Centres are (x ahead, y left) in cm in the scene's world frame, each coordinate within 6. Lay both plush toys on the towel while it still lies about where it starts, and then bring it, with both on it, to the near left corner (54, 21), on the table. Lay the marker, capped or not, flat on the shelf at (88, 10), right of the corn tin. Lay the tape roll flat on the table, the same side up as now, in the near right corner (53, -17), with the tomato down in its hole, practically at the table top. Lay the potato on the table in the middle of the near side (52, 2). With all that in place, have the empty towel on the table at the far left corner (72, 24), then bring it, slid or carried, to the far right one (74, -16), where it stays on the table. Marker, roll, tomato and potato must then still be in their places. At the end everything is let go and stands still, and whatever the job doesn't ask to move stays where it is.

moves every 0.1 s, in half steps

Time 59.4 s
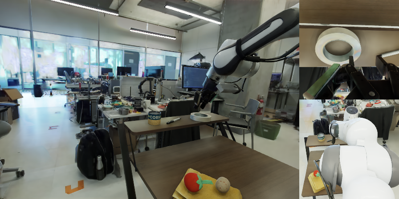C510 R566545444478592533414498449047e627451319

R517484488496472493500
R513484487497478494500
R511484489496478496505
R510486487496478496505
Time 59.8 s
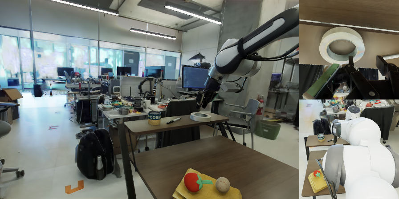C510 R568544444478592531418500442051e629451320

R507486487496482496500
R504486487497486497500
R500486486496488499500
R497488486496490499500
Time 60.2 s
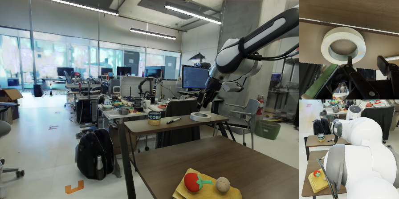C510 R569544444478592531420501440053e630451320

R498488484496490499500
R500488486496490499500
R500488489496492499500
R503488491
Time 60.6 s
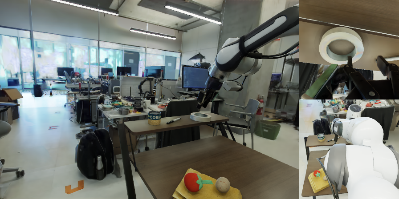C510 R569543443477593529422501437053e630450320

R503492494
R501496496
hold
R499504496
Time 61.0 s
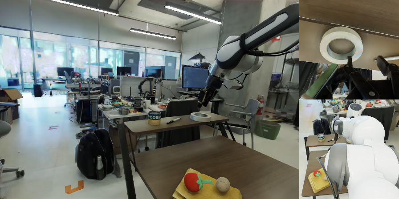C510 R569542443477593528423501436053e631450320

R500504497
R500504497
hold
hold
hold
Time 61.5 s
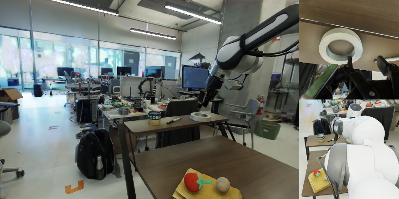C510 R569543442477593528423500436053e631450320

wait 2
R497510506
R493520510
R489544520
R485562527
R482564533
R478564537
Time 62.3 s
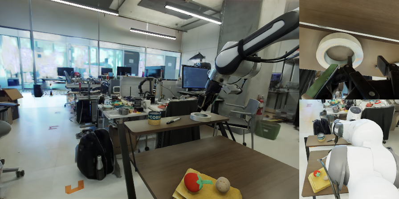C510 R568549442477594526423499436053e630454321

R476556539
R478546537
R481540537
R483534534
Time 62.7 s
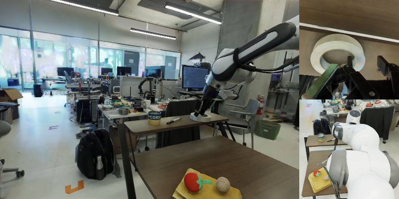C510 R566555444476594526423498437053e628460323

R488526530
R490526527
R492524526
R492526523
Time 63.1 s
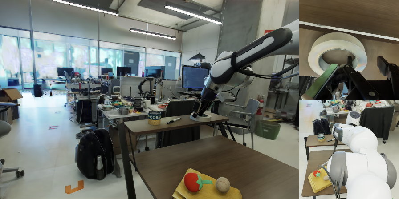C510 R565557446476593527423498437053e627464324

R493528521
R493524518
R495518517
R497514514503500497460
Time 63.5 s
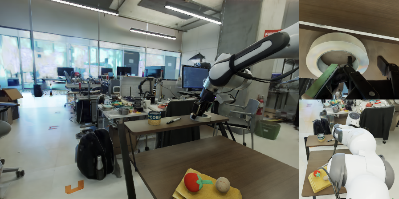C510 R565559447476593527423498437051e627467324

R497510514503500497460
R499510513503500497460
R499510513503500497461
R497508511503500497471
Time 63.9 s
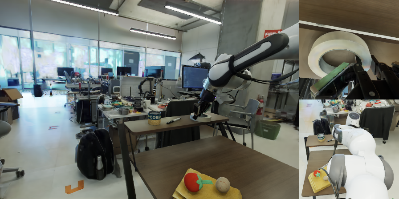C510 R565560448476593528423499437023e626468324

R497506509503500497477
R499506507501500499478
R501506504500500500478
R501506504
